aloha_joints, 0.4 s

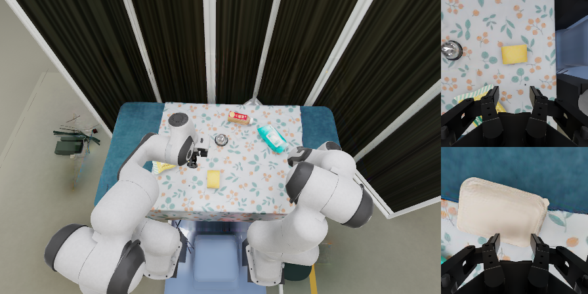R joints -14 4 -15 -151 7 155 5, 373 -461 79, 2 3 -100, -100 -7 -2, 50. L joints -11 -31 -8 -154 -12 125 37, 346 106 259, 1 -11 -99, -100 6 -1, 50. Camera -104 -12 1237, 47 1 -88, 5 -100 2
[-0.200, -0.547, -0.139, -2.684, -0.212, 2.175, 0.638, 0.59, -0.249, 0.066, -0.264, -2.638, 0.118, 2.702, 0.090, 0.59]

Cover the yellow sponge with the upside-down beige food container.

[-0.263, -0.385, -0.197, -2.615, -0.301, 2.283, 0.589, 0.59, -0.261, 0.029, -0.282, -2.610, 0.105, 2.630, 0.103, 0.58]
